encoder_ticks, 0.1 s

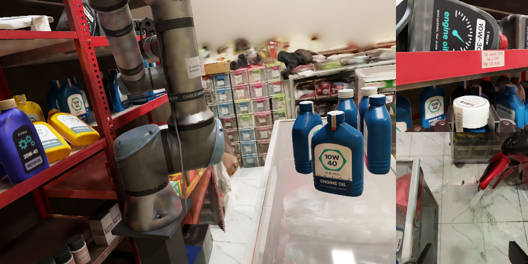R joints -73 -54 -112 -77 81 15, 376 -456 408, 46 -2 -89, -1 -100 2, 87. L joints -62 -88 -134 42 122 -1, 448 631 427, 51 86 0, 86 -51 0, 41. Camera -551 8 391, 89 36 -28, 32 -93 -16
1220,1434,769,1166,2969,2220,87,1339,1042,528,2521,3432,2040,41

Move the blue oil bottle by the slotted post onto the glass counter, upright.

1220,1434,769,1166,2969,2220,87,1335,1042,527,2522,3433,2040,1
